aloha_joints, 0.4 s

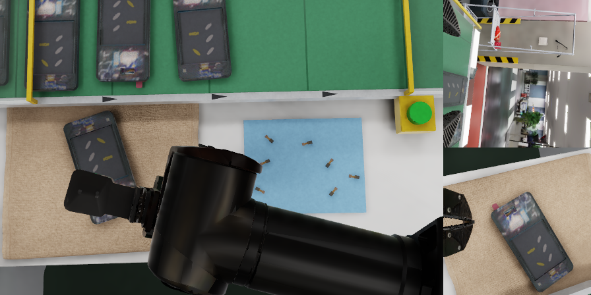R joints -66 -44 78 -122 -64 78 4, 345 -85 65, 6 25 -97, 97 -25 0, 4. L joints 21 19 8 -112 25 -2 5, 497 362 165, 100 9 -4, 9 -99 8, 95. Camera 341 -201 840, 12 2 -99, -2 -100 -3
[0.373, 0.338, 0.132, -1.949, 0.428, -0.043, 0.093, 1.00, -1.149, -0.765, 1.355, -2.128, -1.114, 1.366, 0.070, 0.04]

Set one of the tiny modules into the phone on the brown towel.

[0.373, 0.338, 0.132, -1.949, 0.428, -0.043, 0.093, 1.00, -1.359, -0.624, 1.650, -2.095, -0.824, 1.223, 0.407, 0.00]
